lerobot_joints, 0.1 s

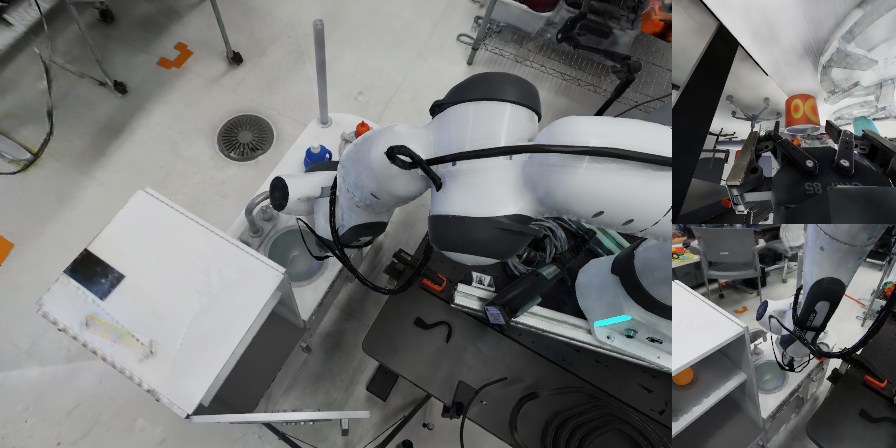R joints 27 80 -20 -84 -15 129 145, 505 -46 53, -31 -63 -71, 91 -42 -2, 79. Camera 296 435 1062, 22 -33 -92, -83 -56 0
{"j1.pos": 27.5, "j2.pos": 80.0, "j3.pos": -20.0, "j4.pos": -83.8, "j5.pos": -14.5, "j6.pos": 128.6, "j7.pos": 145.1, "grip.pos": 91}

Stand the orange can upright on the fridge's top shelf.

{"j1.pos": 26.0, "j2.pos": 85.0, "j3.pos": -20.4, "j4.pos": -79.5, "j5.pos": -15.3, "j6.pos": 131.1, "j7.pos": 144.6, "grip.pos": 91}
